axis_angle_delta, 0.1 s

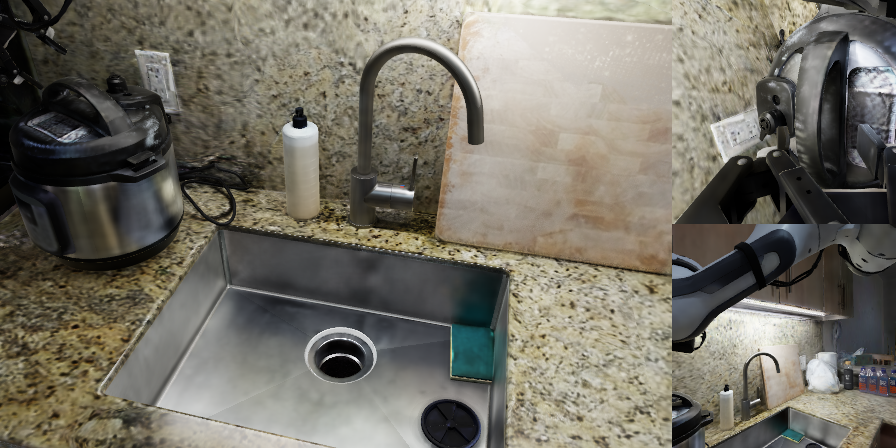R 575 338 481, 55 -25 -80, -75 28 -60, 54. Camera -55 -287 787, 77 25 -59, 31 -95 0

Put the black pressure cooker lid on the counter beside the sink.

position: 0.7 0.7 0.6; rotation: 0.20 -0.88 0.44 1.5; gripper: 5.4
